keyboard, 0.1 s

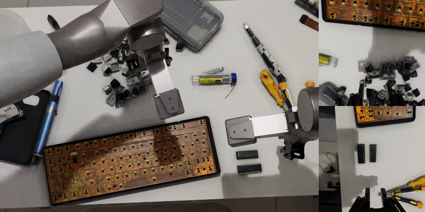R 249 1004 195, -3 100 -3, -7 3 100, 21. L -20 1025 355, 0 100 0, -95 0 -32, 43. Camera 1084, 0 97 26, 100 0 0

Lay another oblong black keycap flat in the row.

R> x1 L> f5 w1 x1
